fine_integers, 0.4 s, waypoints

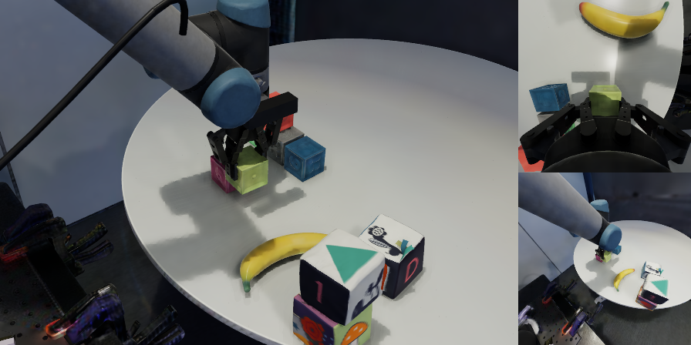R 550 30 73, 0 0 -100, -100 7 0, 45. Camera 40 -646 719, 49 62 -62, 78 -62 0
54984,2955,7348,21335,-22970,0,4492

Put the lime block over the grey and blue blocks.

56164,3184,10852,21353,-22985,76,527
